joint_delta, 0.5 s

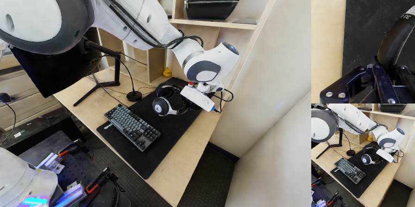R joints -22 45 -9 -80 25 116 -42, 645 -277 109, 3 30 -96, -1 96 29, 18. Camera 160 -418 548, 62 45 -65, 58 -81 -1

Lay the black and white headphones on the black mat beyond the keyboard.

R480646507664498470507483
